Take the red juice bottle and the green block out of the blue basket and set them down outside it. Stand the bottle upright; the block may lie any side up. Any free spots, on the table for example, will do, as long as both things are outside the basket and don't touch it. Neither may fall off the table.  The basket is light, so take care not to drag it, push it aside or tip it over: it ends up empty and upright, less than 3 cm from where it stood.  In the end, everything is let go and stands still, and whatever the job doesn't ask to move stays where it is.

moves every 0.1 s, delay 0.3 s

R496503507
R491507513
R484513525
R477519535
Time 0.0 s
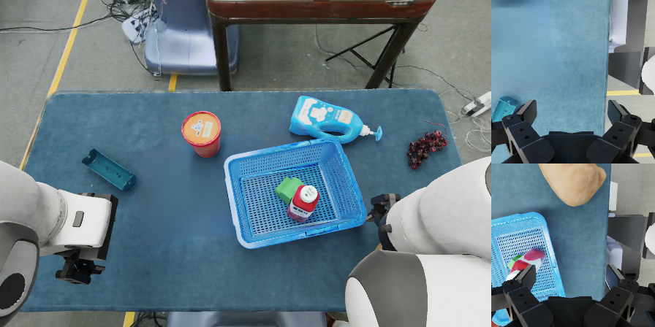C567 R556638268501600501501501400085e555555149 L430642267502600497500497400085e430555151

R472523540
R469526543497501502500
R469526545496501503500
R469526546497502503500
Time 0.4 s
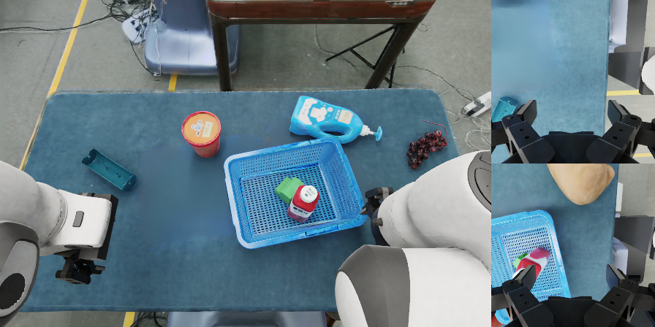C567 R554640272502600503502503400085e554553152 L430642267502600497500497400085e430555151

R469525546497502502500
R469526545497502502500
R469526543498502502500
R475520533498502502500
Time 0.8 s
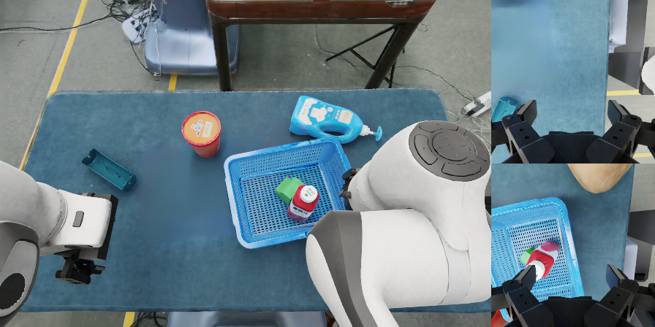C567 R546646283502600502502502400085e554549167 L430642267502600497500497400085e430555151

R478521528498502502500
R481521524498502502500
R482521522
R484519518
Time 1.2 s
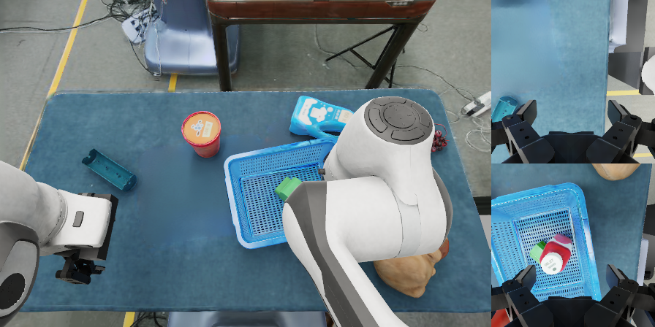C567 R540651293501600501502501400085e553547181 L430642267502600497500497400085e430555151

R486519514
R489518511
R490517509
R491516507
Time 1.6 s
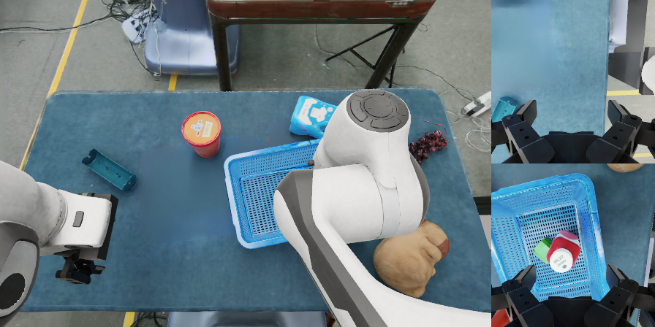C567 R537656298501600500502500400085e552547188 L430642267502600497500497400085e430555151

R491515507
R491515507
R492515506
R492513506
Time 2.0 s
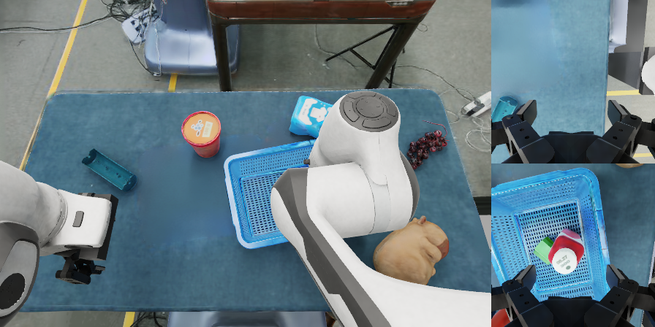C567 R536659300500600500502500400085e552547192 L430642267502600497500497400085e430555151

R493511505
R493509504
R493507504
R493506504
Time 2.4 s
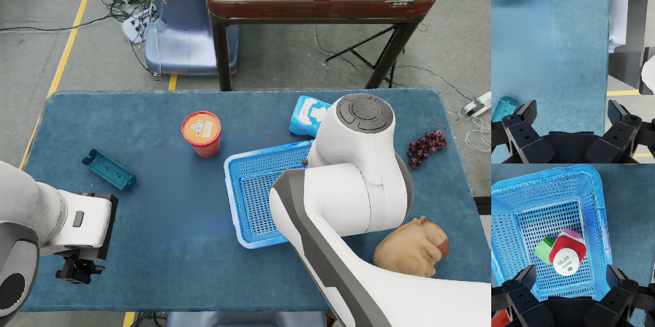C567 R535662300500600500502500400085e552547194 L430642267502600497500497400085e430555151

R493506504
R494506503
R496504503
R498502502
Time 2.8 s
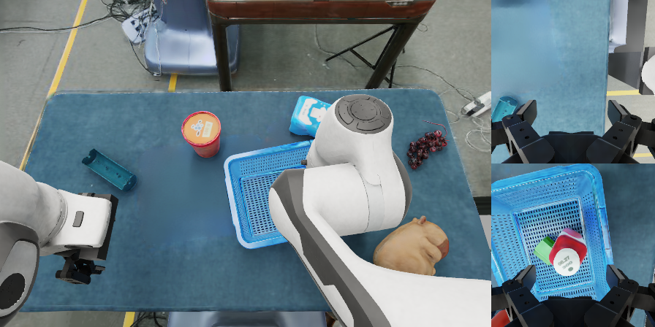C567 R535662301500600500501500400085e552548194 L430642267502600497500497400085e430555151

hold
hold
R501498499
R501499499
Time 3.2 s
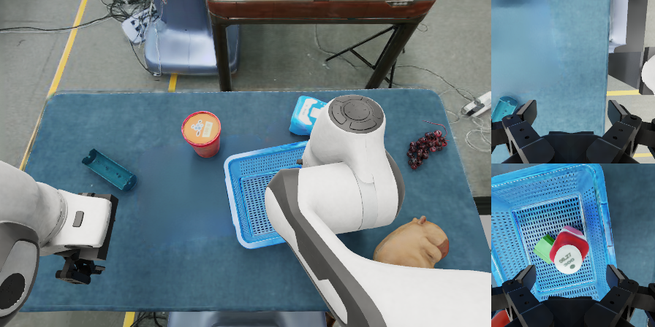C567 R533664301500600499500499400085e552548196 L430642267502600497500497400085e430555151

R501499498
R501499498
R501499498
R501499498
R501499498
R501499498
R502504499
R503510500
R503516501
R503521501
R503524501
R503524501
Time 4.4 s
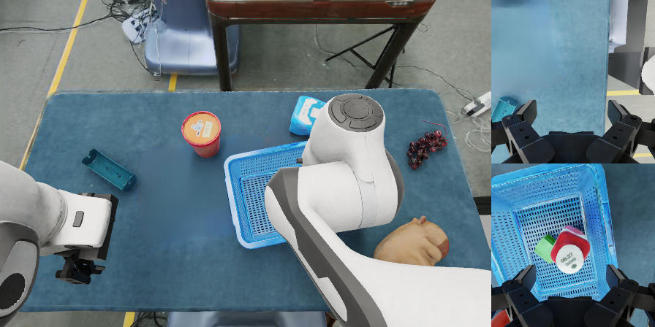C567 R533664302500600500500500400085e552548197 L430642267502600497500497400085e430555151

R503520501
R503515501
R503510501501499500460
R503507501501499499460
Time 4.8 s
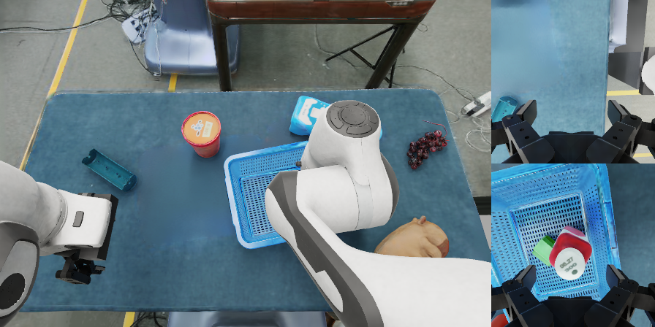C567 R533669302499600499500499400085e552548199 L430642267502600497500497400085e430555151

R503506500501499499460
R503506500501499499460
R503506500501499499460
R503505499500499499460
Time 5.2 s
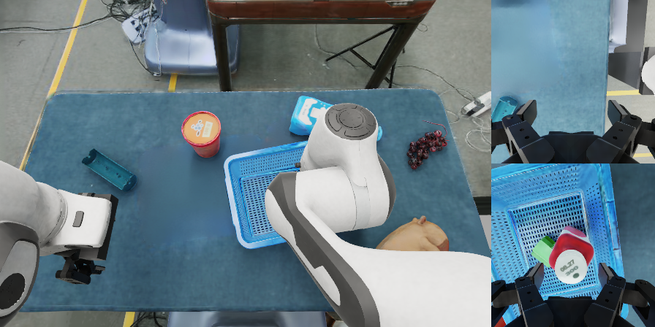C567 R533671302499600499500499400059e552549201 L430642267502600497500497400085e430555151

R503505499500499499464
R503505499500499499464
R503505499500499499464
R503505499
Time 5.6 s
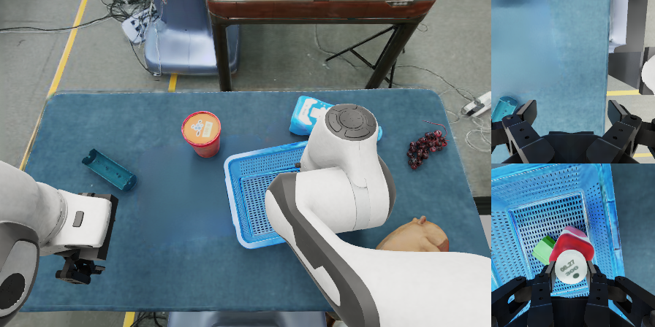C567 R533671302499600500500500400036e552549201 L430642267502600497500497400085e430555151

R503505499
R503505499
R503505499
R503502499
R503498499
R503491500
R503484501
R503473502
R502463503
R502449504
R502438504
R503431502
R504429499
R508431491
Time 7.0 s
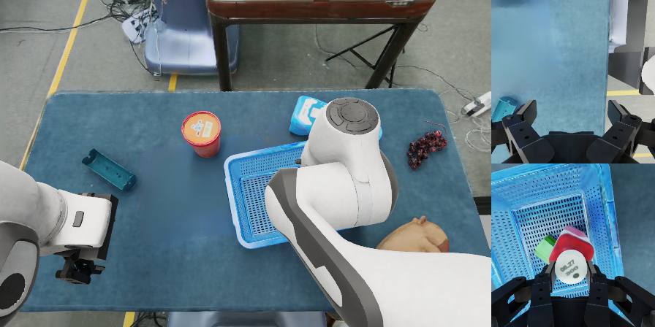C567 R533667303499600499500499400036e552548199 L430642267502600497500497400085e430555151

R511435483
R516445472
R520453463
R522464455
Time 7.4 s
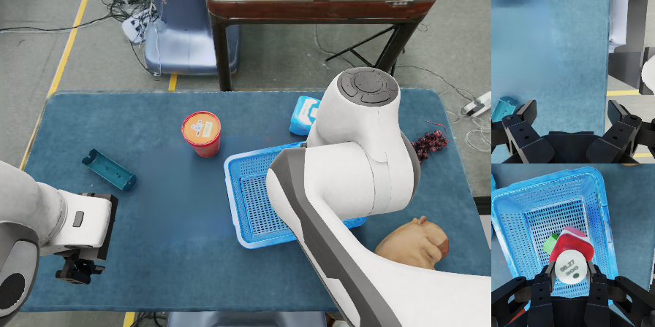C567 R534652304500600500499500400036e552547192 L430642267502600497500497400085e430555151

R524474449
R524481444
R524485442
R524487442
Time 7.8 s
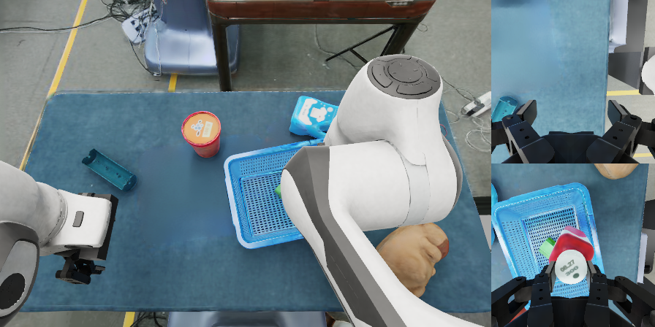C567 R539642297501600499499499400036e553547182 L430642267502600497500497400085e430555151

R524488443
R523493445
R523498447502498501490
R521509453502498500490
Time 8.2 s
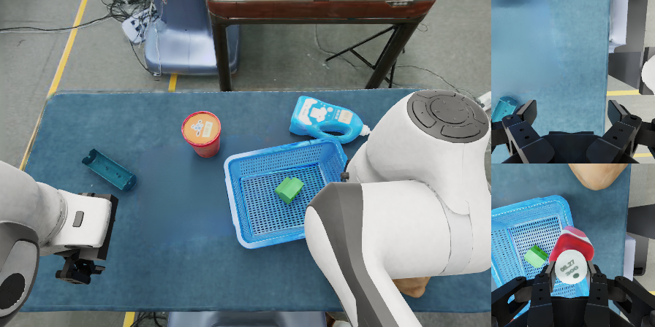C567 R546642284501600498499498400036e555548169 L430642267502600497500497400085e430555151

R519518458502497500490
R514527469502497499490
R511532479503497499490
R508522488503497499490
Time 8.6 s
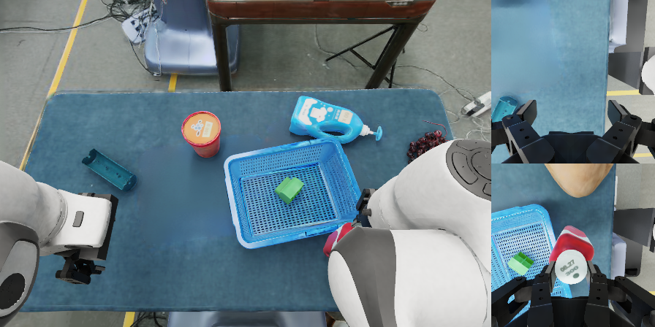C567 R552645271499600498498498400036e555552157 L430642267502600497500497400085e430555151

R506519493503497499490
R506515498503497499490
R505514501502498500490
R505511502
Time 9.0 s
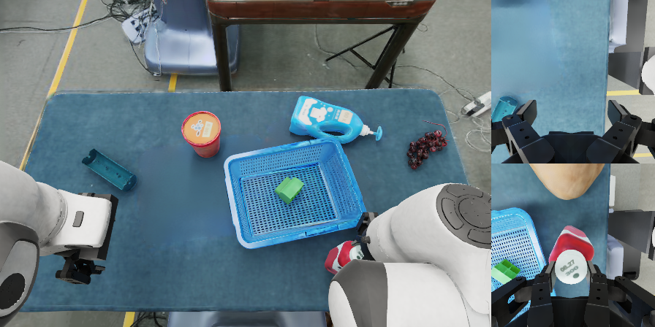C567 R554657265499600498498498400036e555553153 L430642267502600497500497400085e430555151

R505510502
R505508504
R505507505
R505506505
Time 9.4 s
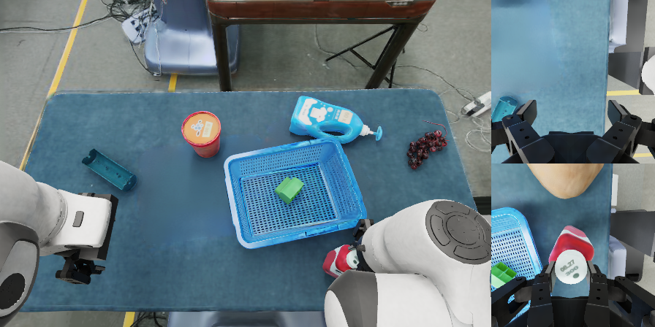C567 R555662264499600499498499400036e555553154 L430642267502600497500497400085e430555151

R505505505
R505505504
R505504504
R505502504
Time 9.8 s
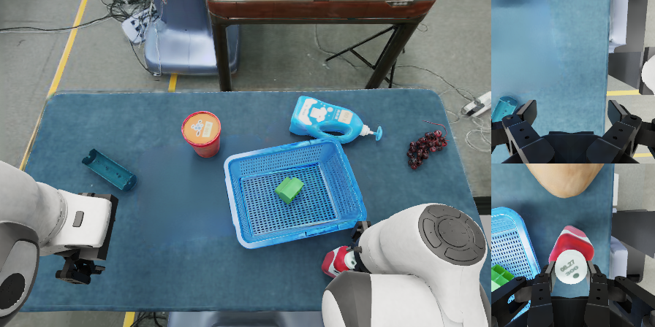C567 R555666263499600499498499400036e555552156 L430642267502600497500497400085e430555151

R505499504
R505496505
R505495505
R505494505501497499490
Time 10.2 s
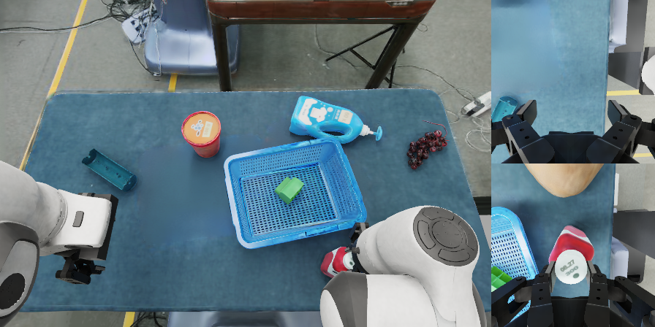C567 R555669263499600499498499400036e555551158 L430642267502600497500497400085e430555151

R504494505
R503494504
R502495504
R501496502
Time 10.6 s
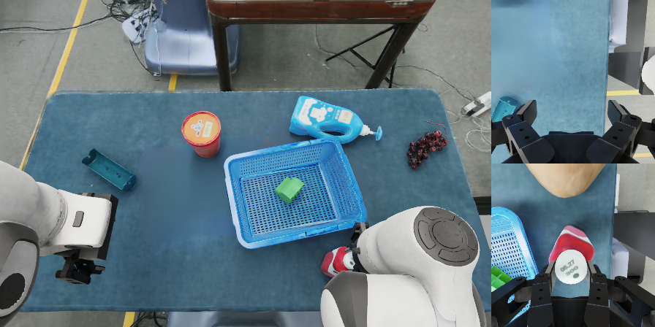C567 R555669264499600499500499400036e555551158 L430642267502600497500497400085e430555151

R500497501
hold
hold
R499500498
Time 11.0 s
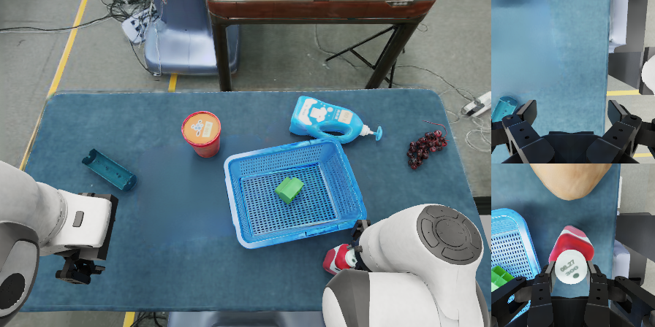C567 R556668265500600501501501400036e555551158 L430642267502600497500497400085e430555151

R499500498
R499500498
hold
hold
hold
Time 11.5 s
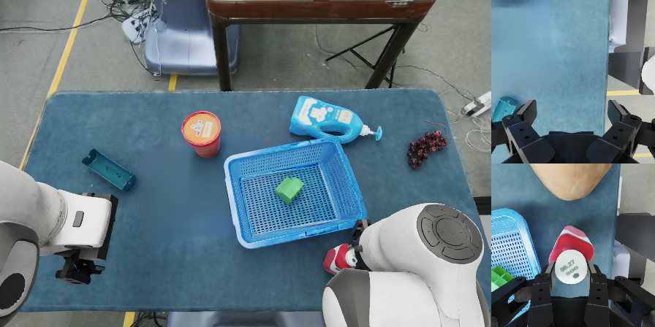C567 R556668265500600500501500400036e555551158 L430642267502600497500497400085e430555151

hold
R499504500
R499508500
R499510500
R499513500
R500514500
R500513501
R500512501
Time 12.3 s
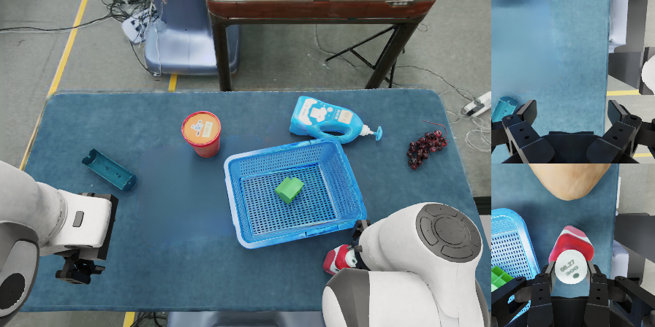C567 R556668264500600499501499400036e555551159 L430642267502600497500497400085e430555151

R500510501
R500509501502500500540
R500509501502500500540
R500507501502500500540
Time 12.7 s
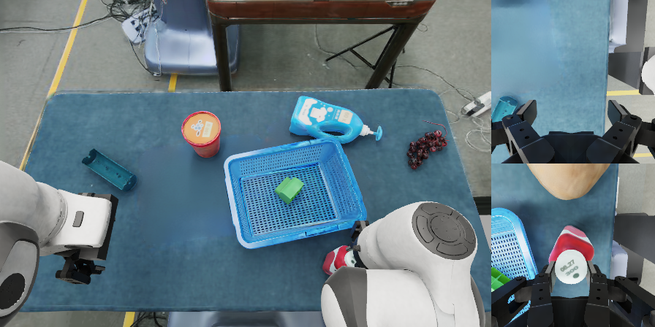C567 R556670264500600498501498400036e555550160 L430642267502600497500497400085e430555151

R500506499501501500539
R499500497500501500527
R499492497500501500515
R496480504500505500500
